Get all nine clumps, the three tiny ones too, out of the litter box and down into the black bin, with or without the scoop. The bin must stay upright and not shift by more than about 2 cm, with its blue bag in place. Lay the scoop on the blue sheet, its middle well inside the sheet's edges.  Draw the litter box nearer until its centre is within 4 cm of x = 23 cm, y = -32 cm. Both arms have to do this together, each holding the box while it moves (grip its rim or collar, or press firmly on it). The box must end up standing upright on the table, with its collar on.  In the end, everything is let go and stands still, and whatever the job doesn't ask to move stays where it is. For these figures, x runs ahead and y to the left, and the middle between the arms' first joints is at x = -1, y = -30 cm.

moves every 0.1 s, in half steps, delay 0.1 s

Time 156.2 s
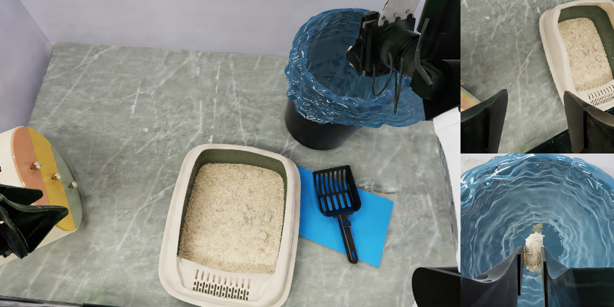C570 R561624347476557579595500530020 L434618275552550569585473455059

hold
hold
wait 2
R500500498498500500519
R500500498498500500519
R500500498498500500518
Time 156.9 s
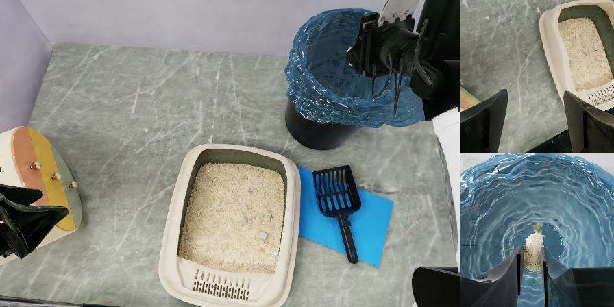C570 R561624347476557578595500530028 L434618275552550569585473455059

hold
hold
hold
hold
R499490494500498500500
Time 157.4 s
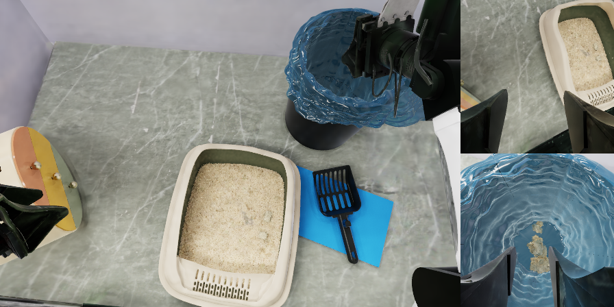C570 R561625347476558578595500530037 L434618275552550569585473455059

R497482486502496500500
R490454455504488500500
R483426423506478501500
R476412404508474501500
R471404394510474501500
